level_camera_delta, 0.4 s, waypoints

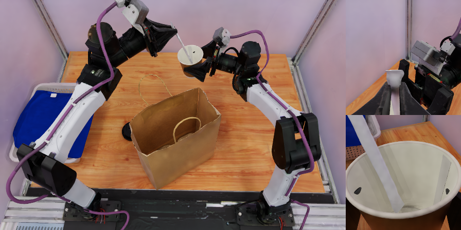R 63 652 609, -94 -5 33, 33 1 94, 79. L -5 472 556, 82 -21 53, 54 1 -84, 8. Camera 959, 0 86 51, 100 0 0

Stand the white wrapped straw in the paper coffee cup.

R499500499500500500499 L502514499507501497492
